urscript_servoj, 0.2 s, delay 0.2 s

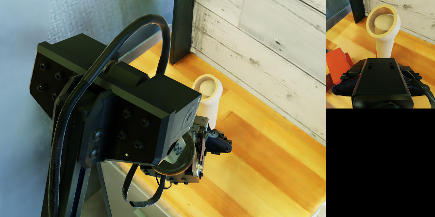R joints 14 25 45 -29 -33 12, 328 124 63, 63 43 -65, 56 -83 0, 45. Camera 23 -139 670, 39 44 -81, 74 -67 0
servoj([0.2516, 0.4339, 0.7865, -0.5090, -0.5824, 0.2142])
rq_move(49)

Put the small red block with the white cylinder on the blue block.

servoj([0.2016, 0.5837, 0.6610, -0.7267, -0.6329, 0.2740])
rq_move(48)
